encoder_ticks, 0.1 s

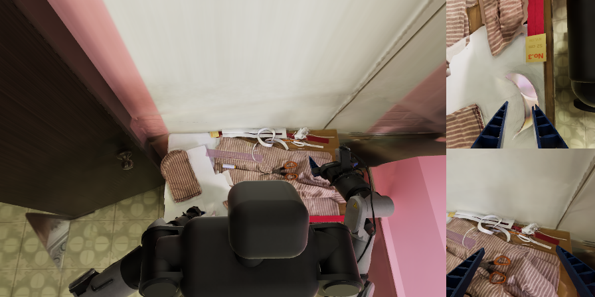R joints 18 -22 -34 -141 122 -71 72, 340 -321 245, 78 21 -59, 25 -97 -2, 101. L joints 26 57 -38 -137 -164 -41 -45, 144 146 43, 34 -42 -84, -93 0 -37, 29. Camera 10 47 1307, 33 1 -94, -2 -100 -2
2247,1800,1665,440,3437,1237,2862,101,2339,2692,1617,485,177,1579,1531,29

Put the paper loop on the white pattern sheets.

2247,1800,1665,440,3437,1237,2862,100,2339,2692,1617,485,177,1579,1531,30
